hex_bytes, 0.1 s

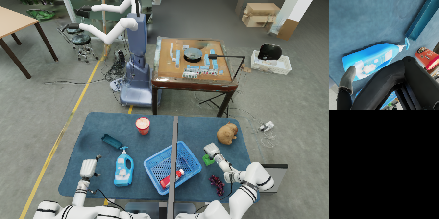R 349 1164 495, 0 100 0, -38 0 92, 11, tips 4 97 116, -12 108 151, -15 76 85, -31 80 76, -49 80 72. L -392 1094 389, 38 82 42, 0 -45 89, 96, tips 7 64 141, 20 153 141, 24 82 98, 35 81 74, 51 81 66. Camera 1266, 2 79 62, 100 -3 0

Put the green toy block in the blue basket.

87D85C7237C37FC7ECFFF800800800800800800800800800800800800800800800800800800800800800000800800800800800800800800800800800800800800800
